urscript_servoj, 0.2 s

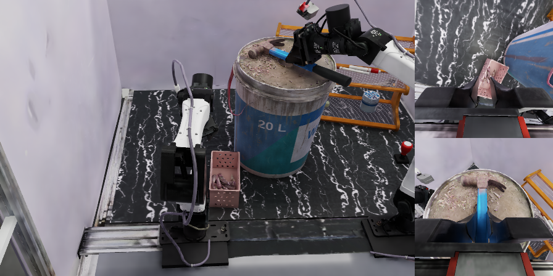R joints 44 90 106 -37 1 -2, 330 11 393, 69 63 -36, 69 -72 5, 25. L joints -8 56 55 -55 -6 -29, 227 273 177, 57 3 -82, 32 -93 19, 31. Camera -738 297 997, 76 -3 -65, -4 -100 0
servoj([0.7731, 1.5767, 1.8521, -0.6380, 0.0233, -0.0371]) # right
rq_move(186) # right
servoj([-0.1468, 0.9834, 0.9614, -0.9613, -0.1122, -0.5008]) # left
rq_move(169) # left

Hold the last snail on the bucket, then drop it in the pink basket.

servoj([0.7725, 1.5443, 1.8005, -0.6184, 0.0197, 0.0176]) # right
rq_move(255) # right
servoj([-0.1323, 0.9810, 0.9936, -0.9685, -0.1069, -0.4860]) # left
rq_move(167) # left
